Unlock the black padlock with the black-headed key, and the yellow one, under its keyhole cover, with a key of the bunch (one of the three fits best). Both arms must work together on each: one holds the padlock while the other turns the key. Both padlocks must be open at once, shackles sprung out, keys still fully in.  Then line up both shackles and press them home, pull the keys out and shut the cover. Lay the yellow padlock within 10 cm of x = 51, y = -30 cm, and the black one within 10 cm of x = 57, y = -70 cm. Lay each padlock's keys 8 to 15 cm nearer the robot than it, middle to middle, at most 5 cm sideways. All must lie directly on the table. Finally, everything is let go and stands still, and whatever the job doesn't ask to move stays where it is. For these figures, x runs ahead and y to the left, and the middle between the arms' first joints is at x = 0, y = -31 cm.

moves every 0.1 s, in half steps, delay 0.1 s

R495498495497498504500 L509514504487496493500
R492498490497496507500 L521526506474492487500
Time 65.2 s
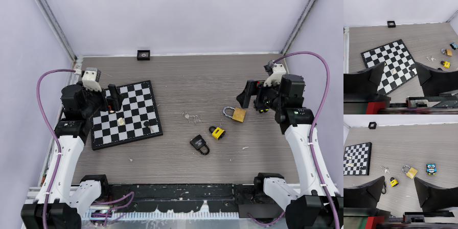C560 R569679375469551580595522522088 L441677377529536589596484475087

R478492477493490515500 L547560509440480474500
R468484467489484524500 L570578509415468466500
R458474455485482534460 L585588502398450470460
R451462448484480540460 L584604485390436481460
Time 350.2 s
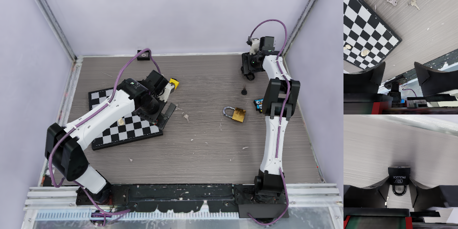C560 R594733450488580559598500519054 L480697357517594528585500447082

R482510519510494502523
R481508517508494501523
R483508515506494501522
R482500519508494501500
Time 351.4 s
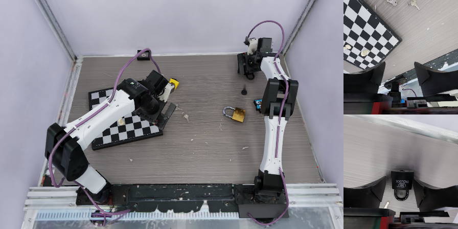C560 R591735453486577563597499522075 L480697357517594528585500447082

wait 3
R501496494500502500507
R501490492500502500507
R506480481498502500505
R508468471
R511448453
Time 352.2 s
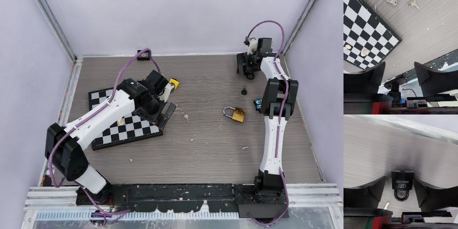C560 R591735453486576563597499523082 L480697357517594528585500447082

R515430440
R518398428500502500505
R516366426504502501505
R513334421508502500500
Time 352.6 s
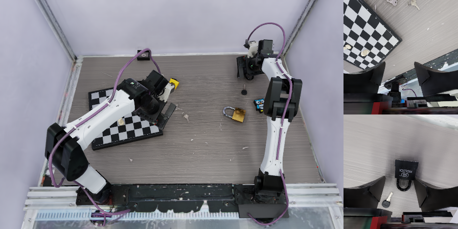C560 R590731442484580558597502524086 L480697357517594528585500447082

R516356446511504498500
R516358438511504498500
R513376429505504497500
R511384408
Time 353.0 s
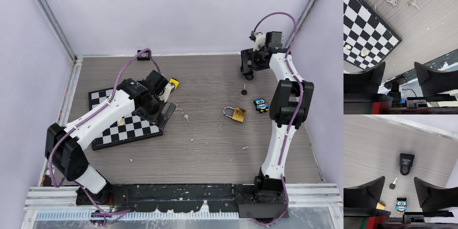C560 R589711435484577562597501524086 L480697357517594528585500447082

R515392423
R516406438
R516440456
R516468468
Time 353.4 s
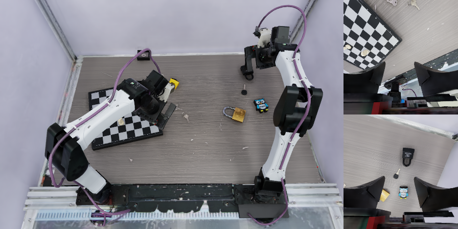C560 R589700429484577562597500524086 L480697357517594528585500447082

R517480475
R516480479
R518478481
R517478483
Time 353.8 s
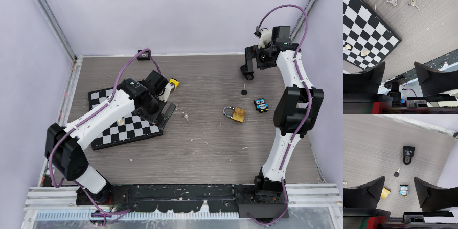C560 R589699427484578561597501524086 L480697357517594528585500447082

R517476485
R512474492504502499500
R505480497
R500492500
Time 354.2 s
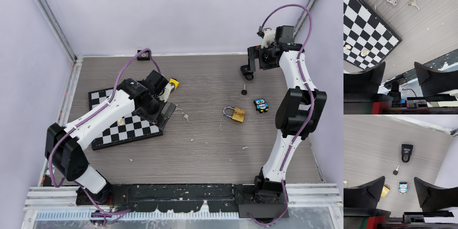C560 R591696425485577562597500523086 L480697357517594528585500447082

hold
R500506502
R500506502
R500506502
R500506502
R500506502
R500504502
R500504502
R500504502
R500504502
R500504502
R500504502
R500504502
R500504502
R500504502
R500504502
R500504502
hold
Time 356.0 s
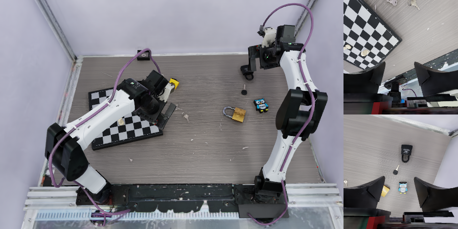C560 R591696425485577562597500523086 L480697357517594528585500447082

hold
hold
hold
hold
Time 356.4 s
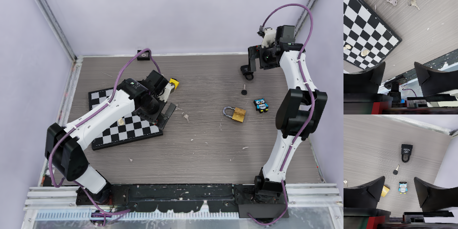C560 R591696425485577562597500523086 L480697357517594528585500447082

done
